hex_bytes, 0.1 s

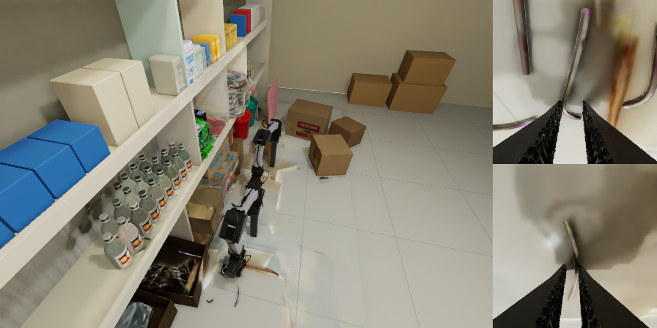R 81 1355 1282, 1 100 1, 25 -1 97, 20. L -48 1356 644, 1 100 -1, 41 0 91, 31. Camera 1370, 0 64 77, 100 0 0

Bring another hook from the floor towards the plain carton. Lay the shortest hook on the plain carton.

81676E77084F818800FFF8047B1761830806800FFF
